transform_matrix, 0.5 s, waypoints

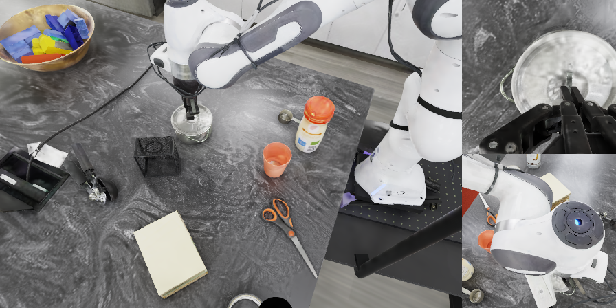R 608 68 74, 7 4 -100, -55 83 0, 5. Camera 344 576 737, 14 -52 -84, -96 -27 0
matrix: -0.831 -0.553 0.066 0.608 -0.551 0.833 0.044 0.068 -0.079 0.000 -0.997 0.074; gripper: 0.005

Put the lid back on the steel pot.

matrix: -0.828 -0.556 0.072 0.610 -0.554 0.831 0.045 0.069 -0.085 -0.002 -0.996 0.074; gripper: 0.019
